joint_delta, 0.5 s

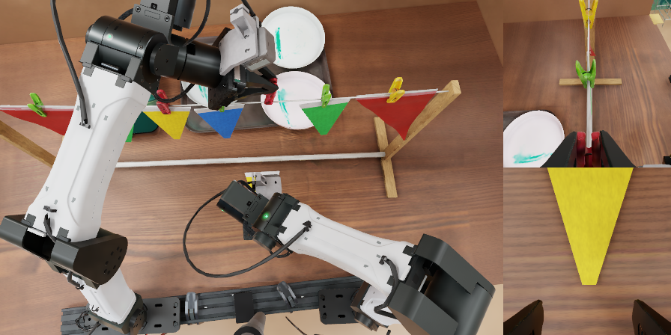R joints 54 89 50 -44 11 52, 187 -45 63, 22 0 -98, 1 -100 1, 53. L joints -25 111 127 -71 51 49, 348 -47 372, 1 -86 -51, -100 0 -1, 14. Camera 50 -6 853, 32 -2 -95, -5 -100 0

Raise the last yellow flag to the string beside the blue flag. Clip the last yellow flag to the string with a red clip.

R416615568483402426501 L500500500500500500486
